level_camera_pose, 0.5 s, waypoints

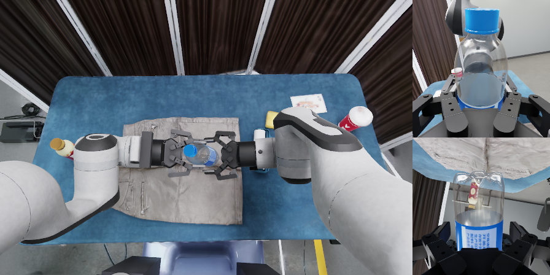R 0 664 181, -97 26 2, 2 16 -99, 85. L -11 617 173, 100 9 -1, -3 17 -98, 56. Camera 861, 1 94 34, 100 -1 0
R500666295403526502502516401085 L497654293600509499497517402056

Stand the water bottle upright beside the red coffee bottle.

R519663297405532503502514401085 L491655292599510499497517401017
